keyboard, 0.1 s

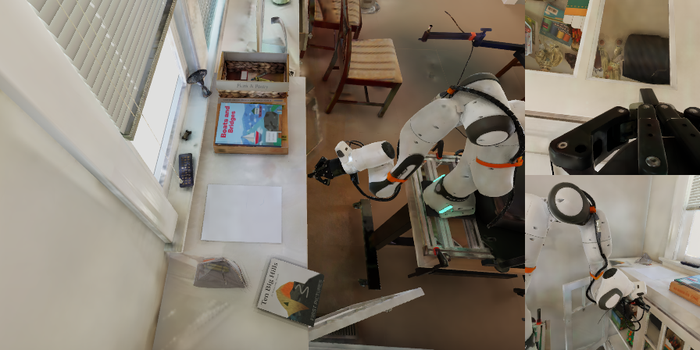R 217 1140 584, -70 71 6, 1 9 -100, 0. Camera 1024, 0 89 46, 100 -1 0

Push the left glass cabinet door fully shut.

> d4 s26 k1 q2 l2
